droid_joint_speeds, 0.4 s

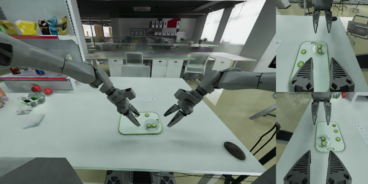R joints 4 -73 -104 -102 40 -14 60, 221 -166 90, -1 58 -81, 100 1 -1, 79. L joints -27 47 133 -105 -66 15 -35, 223 20 93, 0 -58 -81, -100 -1 1, 79. Base. Camera -240 26 557, 87 -1 -50, -1 -100 1

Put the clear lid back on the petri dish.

[0.08, -0.11, 0.01, -0.09, 0.00, -0.04, 0.07, 0.33, -0.05, 0.16, -0.09, -0.12, 0.06, 0.12, -0.07, 0.33, 0.000, 0.000, 0.000]
